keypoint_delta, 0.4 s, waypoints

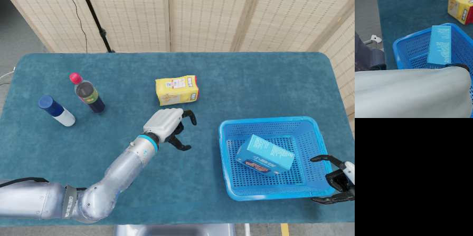R 376 615 60, -84 52 16, 27 14 95, 97, tips -19 73 136, -25 156 139, -30 78 90, -45 81 82, -56 79 62. L 43 599 181, 80 57 -19, 24 -1 97, 63, tips 12 84 127, 28 137 141, 27 77 85, 41 83 72, 57 79 64. Camera 838, 1 93 36, 100 -1 0

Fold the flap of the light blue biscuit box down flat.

R518493500500500492502501505t500500500i500500500 L500500500501500506499500493t500500500i500500500
